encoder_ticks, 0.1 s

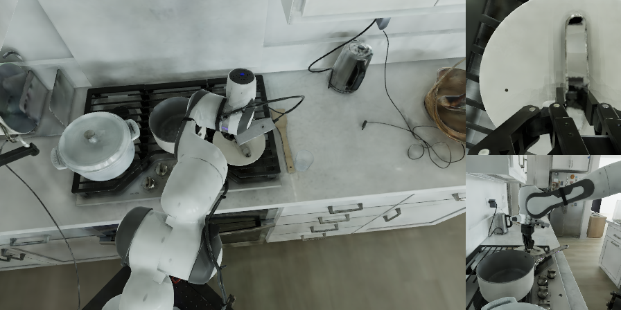R joints 5 25 15 -89 -6 113 -47, 646 209 84, 0 0 -100, -93 37 0, 22. Camera 195 -135 1050, 35 29 -89, 64 -77 0
2107,2331,2224,1037,1974,3333,1509,22

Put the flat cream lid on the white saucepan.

2107,2333,2224,1044,1976,3330,1509,1
